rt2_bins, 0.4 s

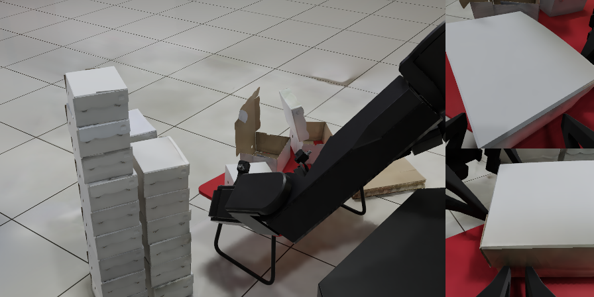R 440 38 29, 54 77 -34, 82 -58 0, 12. L 480 125 48, 36 -83 -43, -92 -40 -1, 80. Camera -272 1057 871, 58 -65 -49, -75 -66 -1

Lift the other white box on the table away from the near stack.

0 124 121 128 127 128 128 224 135 135 129 128 128 128 54
